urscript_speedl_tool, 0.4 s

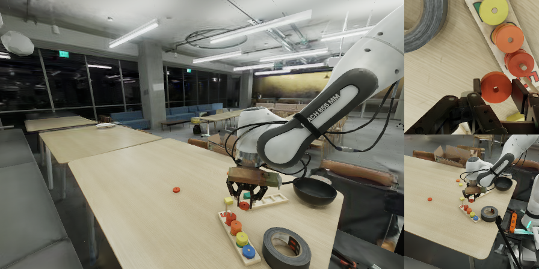R 150 390 506, -1 100 3, -97 -2 25, 36. Camera 488, 0 25 97, 100 1 0

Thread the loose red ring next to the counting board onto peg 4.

speedl(in_tool([0.003, 0.071, 0.035, 0.00, 0.00, -0.83]), a=5)
rq_move(255)
